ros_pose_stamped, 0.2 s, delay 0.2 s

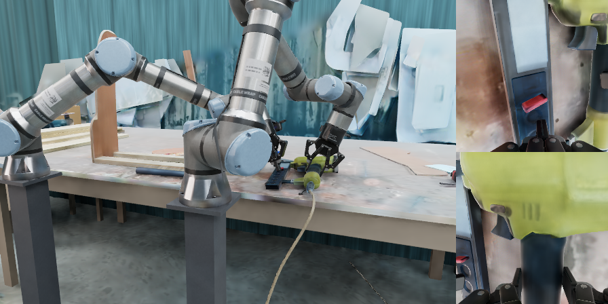R 340 -617 35, -12 37 -92, 8 -92 -38, 46. L 300 -498 44, -15 -43 -89, -5 -90 44, 0. Camera -825 -745 328, 91 35 -20, 36 -93 0
right_pose: {position: {x: 0.3402, y: -0.6173, z: 0.0351}, orientation: {x: -0.979, y: -0.051, z: 0.052, w: 0.190}}
right_gripper: {position: 0.0460}
left_pose: {position: {x: 0.2997, y: -0.4977, z: 0.0444}, orientation: {x: 0.971, y: -0.041, z: -0.069, w: 0.224}}
left_gripper: {position: 0.0004}

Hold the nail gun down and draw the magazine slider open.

right_pose: {position: {x: 0.3402, y: -0.6183, z: 0.0361}, orientation: {x: -0.979, y: -0.052, z: 0.052, w: 0.188}}
right_gripper: {position: 0.0059}
left_pose: {position: {x: 0.2993, y: -0.4966, z: 0.0377}, orientation: {x: 0.972, y: -0.041, z: -0.071, w: 0.222}}
left_gripper: {position: 0.0000}
